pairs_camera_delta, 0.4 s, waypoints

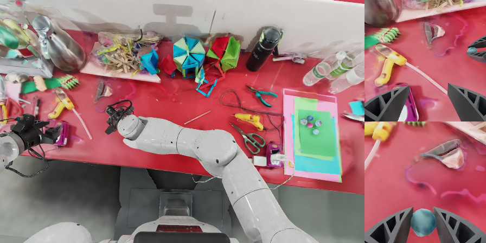R -296 -24 956, -55 -25 79, 65 -73 22, 24. L -466 15 786, 15 -31 94, 95 30 -5, 58. Camera 967, 3 -27 -96

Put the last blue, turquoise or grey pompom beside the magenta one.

R: position x=+95 y=-7 z=-43 rotation rx=-1.3 ry=+2.9 rz=+8.4 grip=-6 | L: position x=+0 y=+0 z=+0 rotation rx=+0.0 ry=+0.0 rz=+0.0 grip=+1
